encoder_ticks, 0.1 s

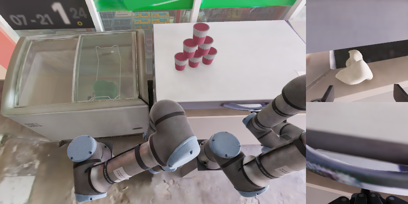R joints -151 -110 -152 9 137 -68, 224 -579 38, 74 18 -64, 23 -97 0, 0. L joints -164 -149 -130 61 142 -32, 215 -145 -21, 89 -24 -38, -26 -97 0, 87. Camera -180 -9 938, 48 1 -88, -2 -100 -2
326,795,318,2153,3612,1279,0,184,355,565,2739,3669,1681,87

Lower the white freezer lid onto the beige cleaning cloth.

320,735,318,2208,3614,1272,0,153,361,560,2711,3693,1647,88
